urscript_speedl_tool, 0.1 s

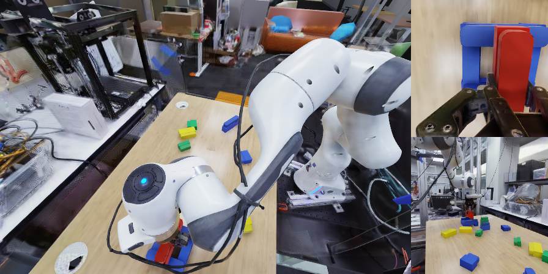R -87 586 125, 1 100 -2, 95 -2 -31, 32. Camera 696, 3 72 69, 100 -4 0

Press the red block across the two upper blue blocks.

speedl(in_tool([-0.003, 0.001, 0.030, 0.00, 0.00, 0.00]), a=5)
rq_move(255)
